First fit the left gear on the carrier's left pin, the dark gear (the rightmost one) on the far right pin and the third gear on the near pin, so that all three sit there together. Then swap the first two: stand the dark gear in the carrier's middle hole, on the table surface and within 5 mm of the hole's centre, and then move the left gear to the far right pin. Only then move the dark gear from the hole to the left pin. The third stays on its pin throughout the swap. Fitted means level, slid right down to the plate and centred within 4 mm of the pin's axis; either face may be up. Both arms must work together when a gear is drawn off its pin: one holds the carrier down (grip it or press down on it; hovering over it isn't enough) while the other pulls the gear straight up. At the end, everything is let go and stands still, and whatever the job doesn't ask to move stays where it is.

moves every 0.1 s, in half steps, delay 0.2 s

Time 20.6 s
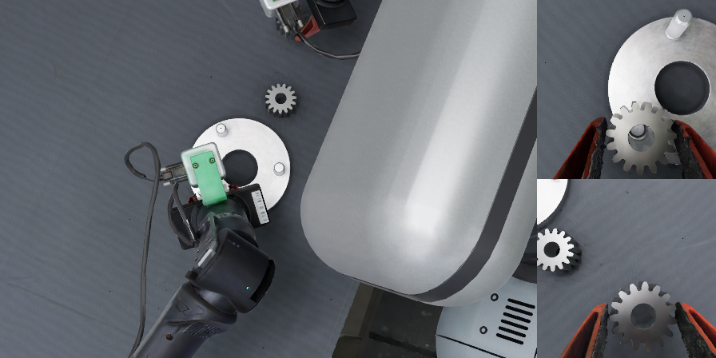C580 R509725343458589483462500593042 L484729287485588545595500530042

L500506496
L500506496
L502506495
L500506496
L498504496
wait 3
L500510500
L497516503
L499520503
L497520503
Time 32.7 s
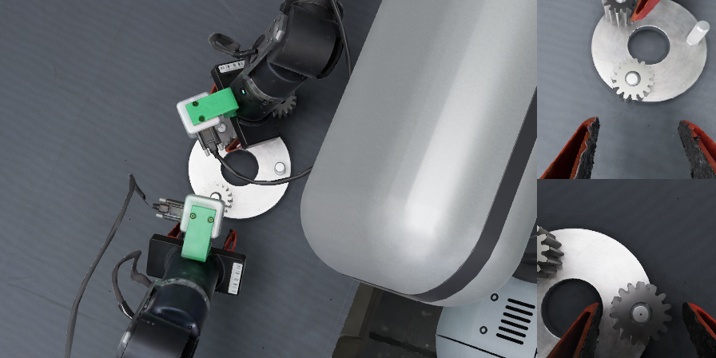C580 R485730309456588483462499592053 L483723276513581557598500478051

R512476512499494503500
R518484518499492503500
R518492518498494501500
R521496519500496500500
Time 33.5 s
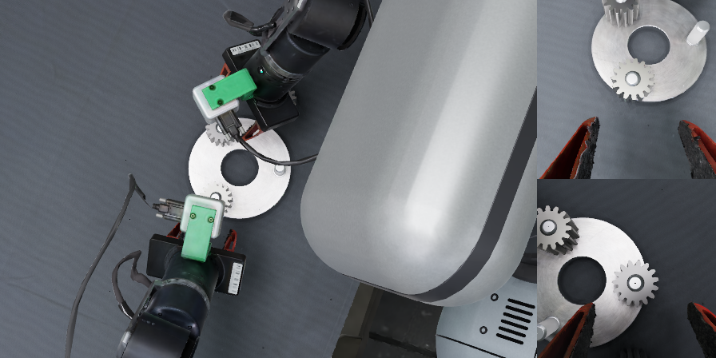C580 R492725313456587477452499588059 L483723276513581557598500478051

R526502522500494500500
R527502517500494500500
R523500514
R521502513498496501500
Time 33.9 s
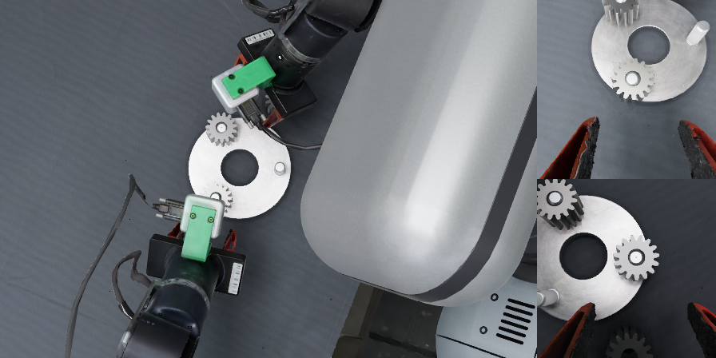C580 R496726316456586475448498585059 L483723276513581557598500478051

R515500511
R516502513500498500500
R515502509500496500500
R515502509
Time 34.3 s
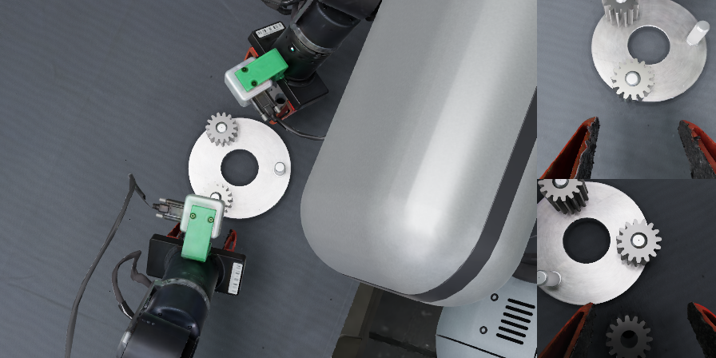C580 R499726318456586473445498584059 L483723276513581557598500478051

R514500507498498501500
R514500507498496501500
R512502508
R510502509
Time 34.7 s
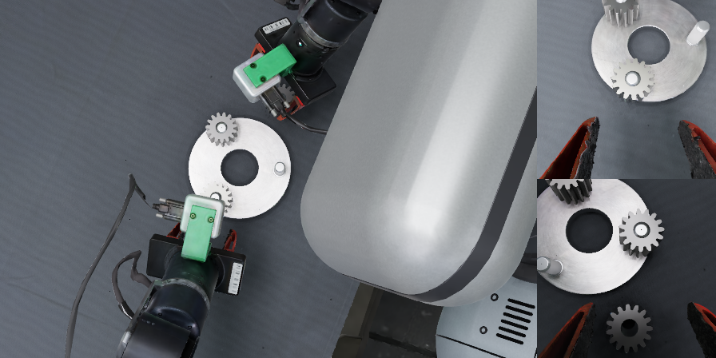C580 R501726318456585471443499582059 L483723276513581557598500478051

R510502504500498500500
R510500502
R508500503500498500500
R508500503
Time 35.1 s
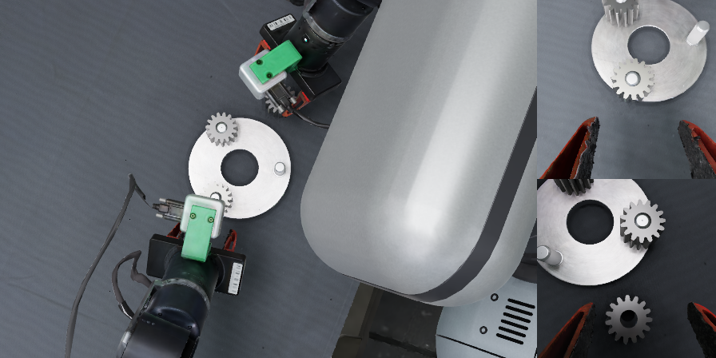C580 R502727320457585471442498582059 L483723276513581557598500478051

R505500502
R504502500498498501500
R503502501
R504506505
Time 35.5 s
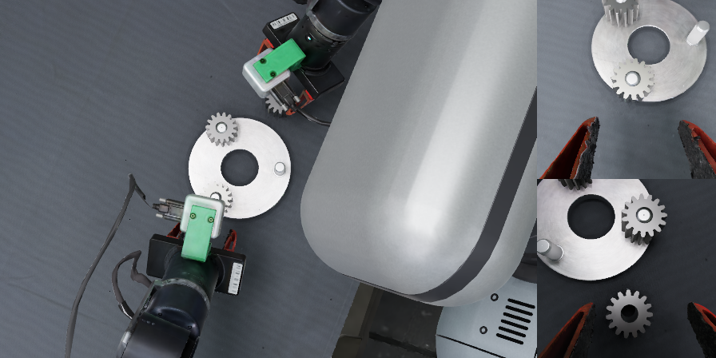C580 R503727320457585470441499581059 L483723276513581557598500478051

R502506504
R503506501
R503506501500498500500
R503506501
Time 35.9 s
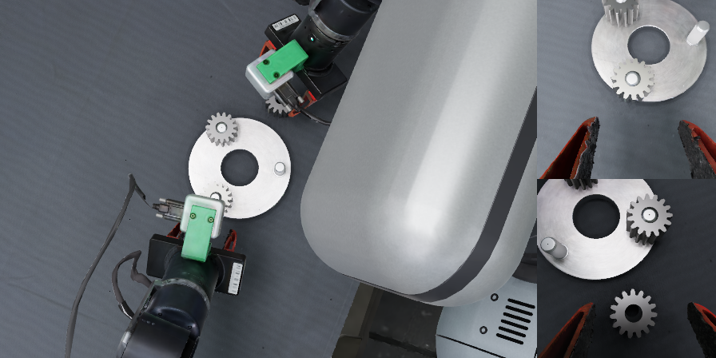C580 R504727319457585469440499580059 L483723276513581557598500478051

R502506504
R502504504
R502504504
R500502504
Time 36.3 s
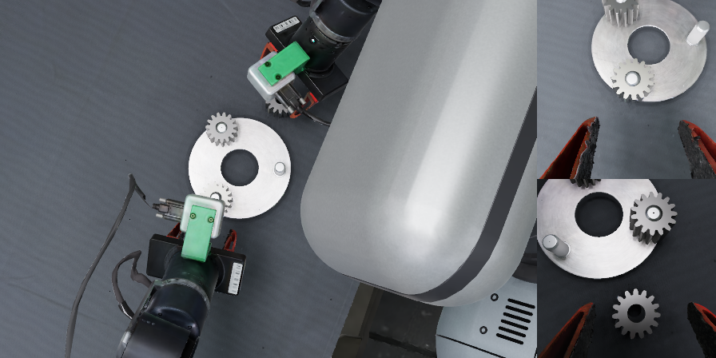C580 R504728319457585469440499580059 L483723276513581557598500478051

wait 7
R502512499
R506524500
R513528499
R510530498
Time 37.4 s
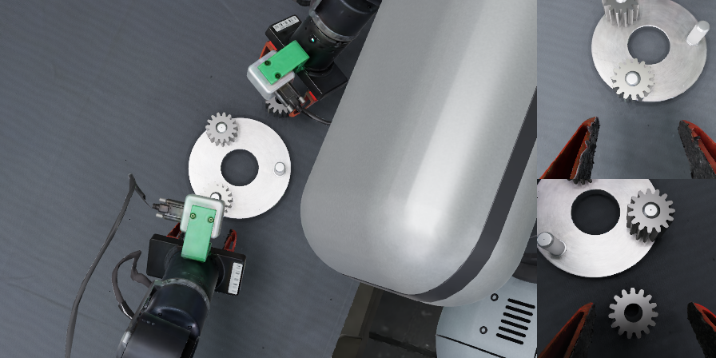C580 R504731320457585469440498580059 L483723276513581557598500478051

R506530498
R502528499
R502526495
R502516495498498501471
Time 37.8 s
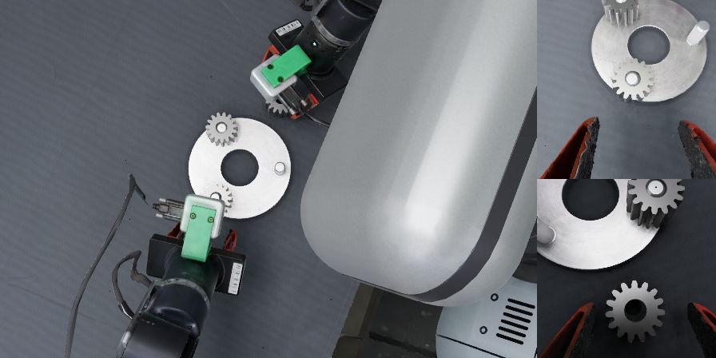C580 R505736321457585470440498580059 L483723276513581557598500478051

R501506493498498501471
R500502496500500500483
R499502498500500500489
R498502496500500500489
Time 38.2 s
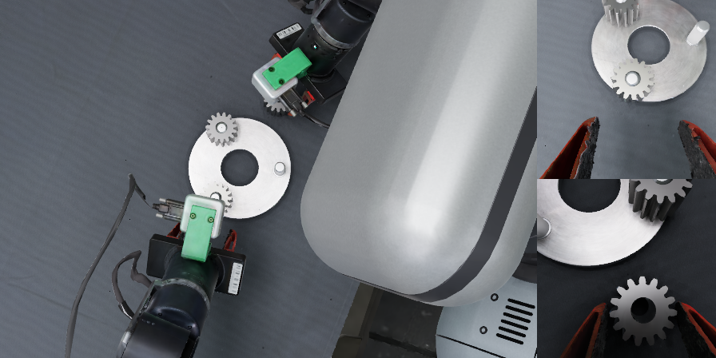C580 R505737321457585469440499580042 L483723276513581557598500478051

R499502498500500500489
R500486496
R501472497
R500450500
R495428498
R491430495
R490444496
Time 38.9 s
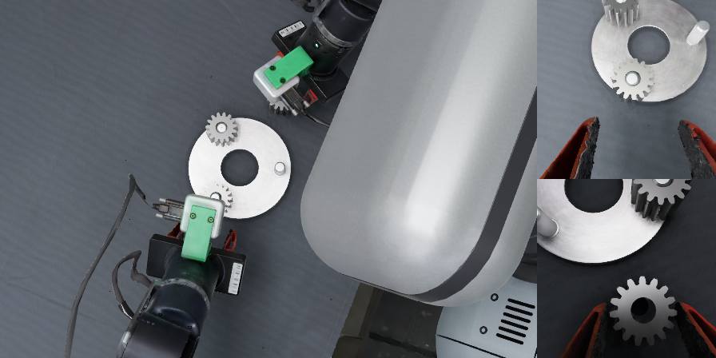C580 R506732320459586469440500580042 L483723276513581557598500478051

R495462487
R495472478
R498482468
R496484460
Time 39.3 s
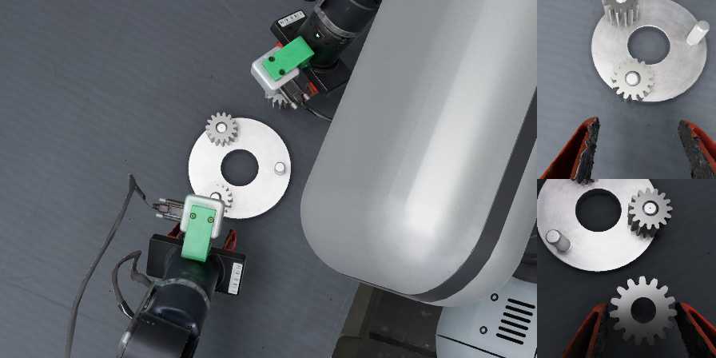C580 R506725320458586471441498581042 L483723276513581557598500478051

R499488455
R500490454
R502490454
R503490455
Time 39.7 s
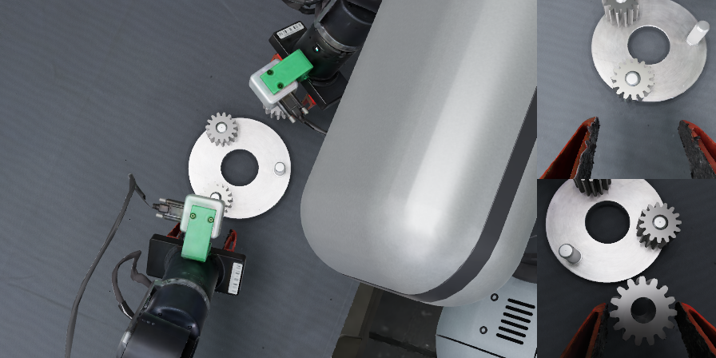C580 R505725315457586472441497581042 L483723276513581557598500478051

R501490461
R502492462
R501492465
R503492466
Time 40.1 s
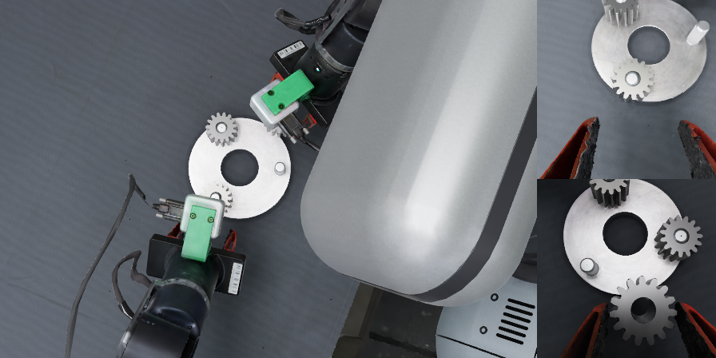C580 R505725309458586472441498581042 L483723276513581557598500478051

R502490469
R501490471
R502490473
R503492475
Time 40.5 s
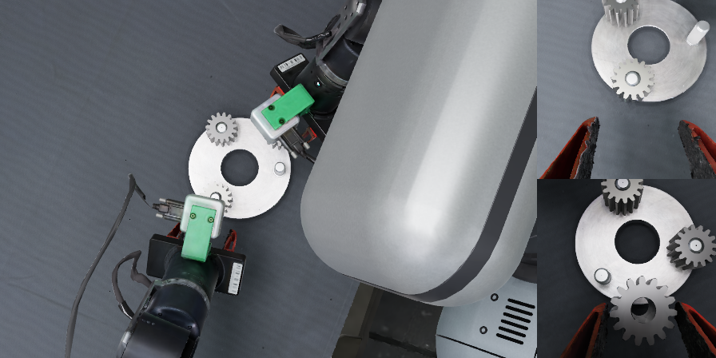C580 R505725305458586471441498581042 L483723276513581557598500478051

R502492478
R502492478
R500492480
R501492482
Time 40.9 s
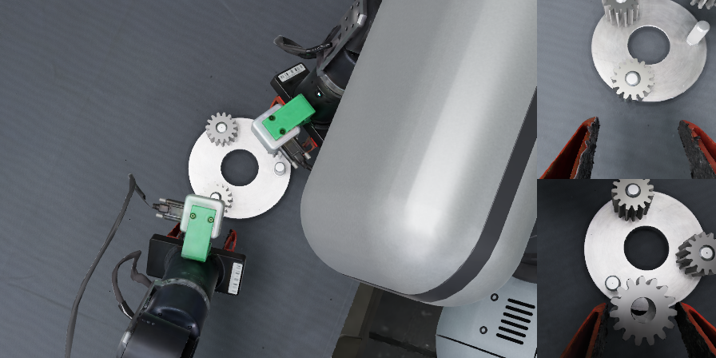C580 R505725303458586471441498580042 L483723276513581557598500478051

R500492485
R499494487
R499496487
R498498490
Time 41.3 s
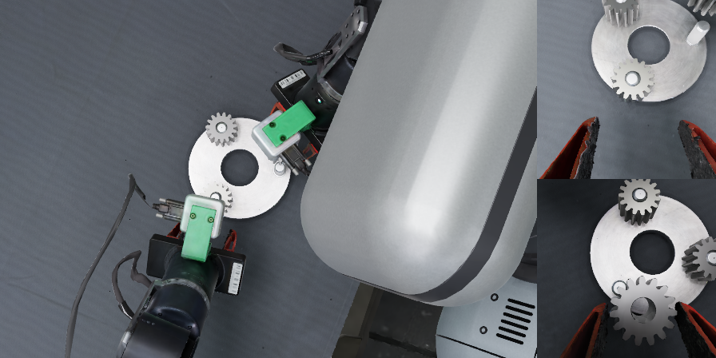C580 R506725301458586470440498580042 L483723276513581557598500478051

R498500490
R499498492
R498498490
R499498492
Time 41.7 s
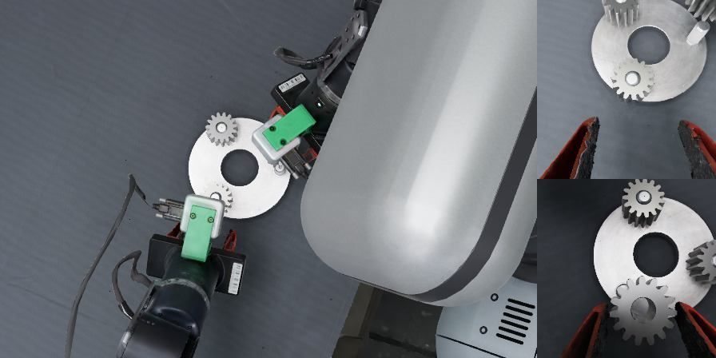C580 R506726300458586470440498580042 L483723276513581557598500478051

R498498490
R498500490
R498500490
R499498492
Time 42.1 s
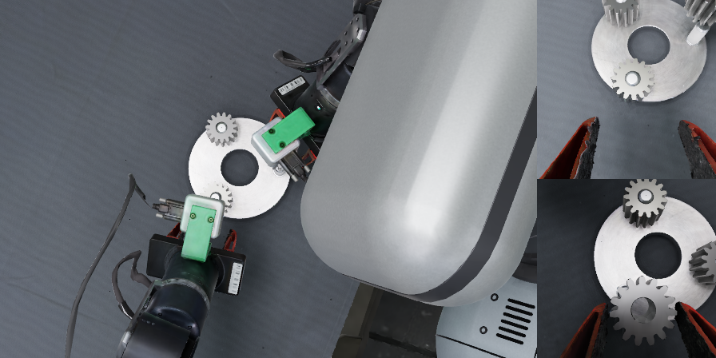C580 R505727299458586470441499581042 L483723276513581557598500478051

R499496492
R499496492
R498494494
R498494494
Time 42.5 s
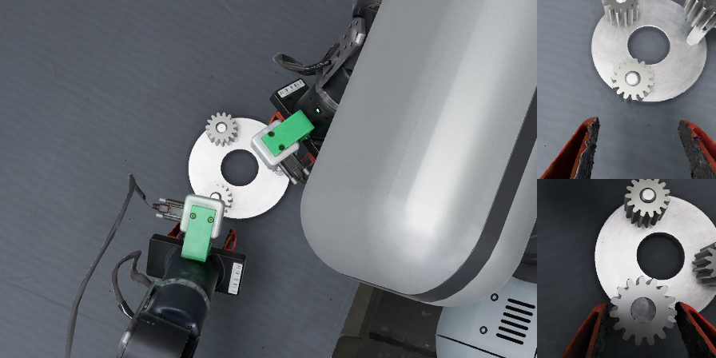C580 R505727299458586470441499581042 L483723276513581557598500478051

R498494494
R498494494
R498494496
R499494498
R499494498
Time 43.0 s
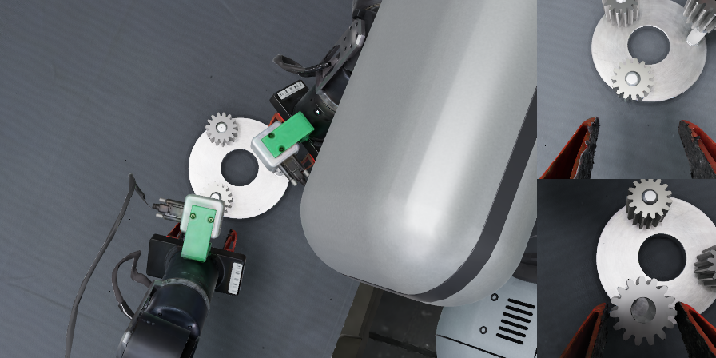C580 R505727298458585470440499580042 L483723276513581557598500478051

R499496498
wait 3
R503502497
R504502494
R508504492
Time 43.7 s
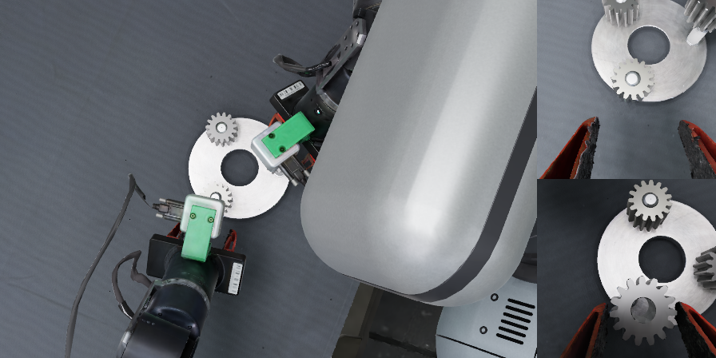C580 R505727298457585470440498580042 L483723276513581557598500478051

R510506494
R508508494
R505510496
R503510497
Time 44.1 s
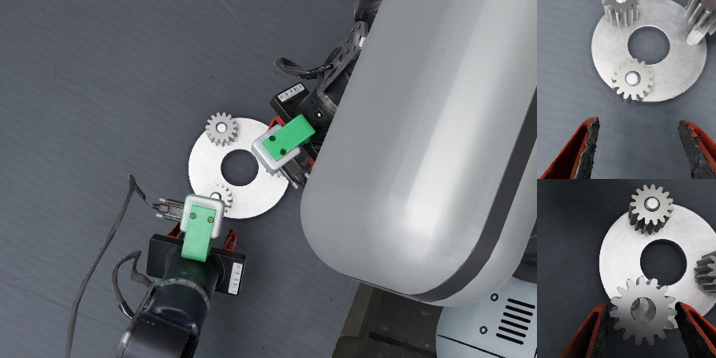C580 R506727297457585469440498580042 L483723276513581557598500478051

R502510499
R502512499
R503512501
R503512501
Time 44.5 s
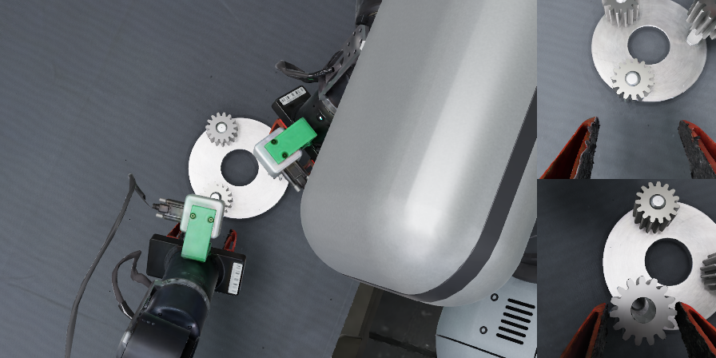C580 R506728297457585469440498580042 L483723276513581557598500478051

R503512501
R503512501
R503512503
R503514501
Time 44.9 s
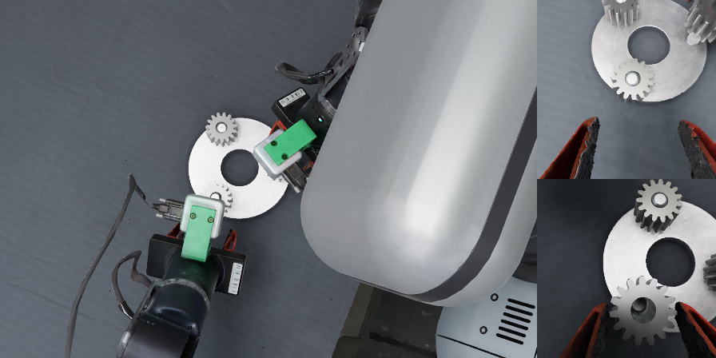C580 R506729297457585469440498580042 L483723276513581557598500478051

R503514503
R503510503
R503508503
R503508503
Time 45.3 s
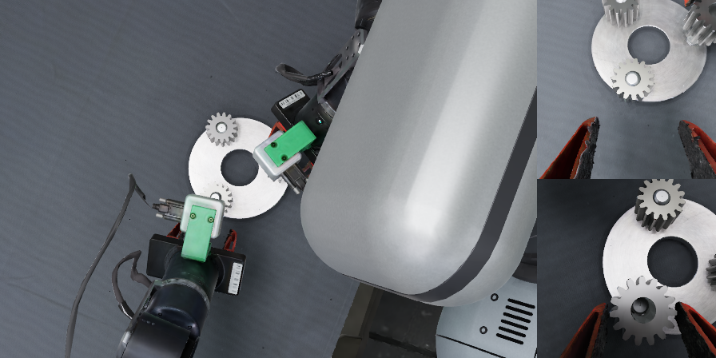C580 R506730296457585469440498580042 L483723276513581557598500478051

R503508503
R503506503
R502504504
R502504504
R502504504
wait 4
R499508498
R497516499
R498520496
R498520496
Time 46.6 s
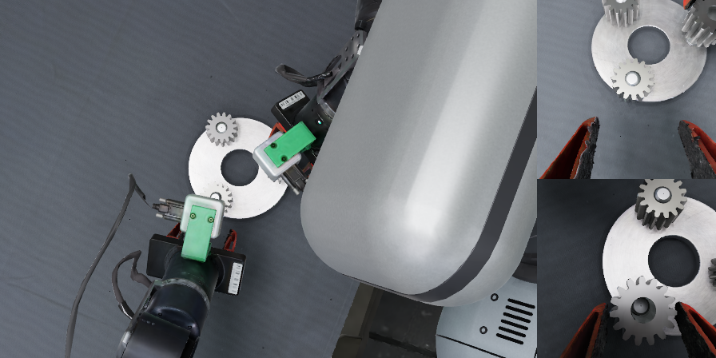C580 R505732296457585469440498580042 L483723276513581557598500478051

R499516498
R500510500
R499502498500500500514
R499500498500500500511
